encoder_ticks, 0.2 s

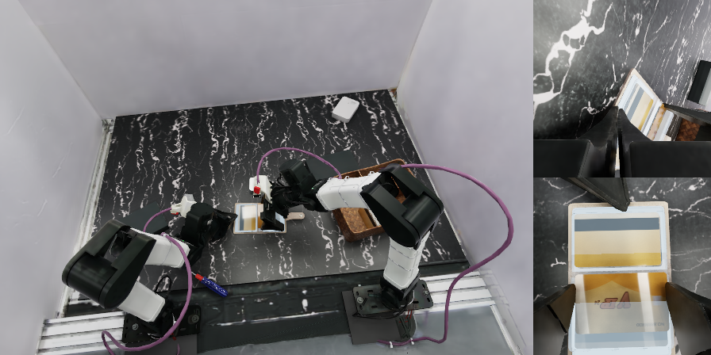R joints 38 104 50 9 -37 -32, 276 14 32, 8 81 -58, 100 -9 1, 85. L joints -32 90 17 37 -8 -78, 287 111 16, 75 -31 -58, 40 -48 78, 0. Camera -143 26 891, 54 -4 -84, -10 -99 -2
2476,3232,2614,2148,1628,1688,85,1678,3069,2244,2468,1956,1166,0

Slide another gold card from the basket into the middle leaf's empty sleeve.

2468,3221,2602,2137,1623,1680,81,1679,3069,2243,2422,1958,1172,0
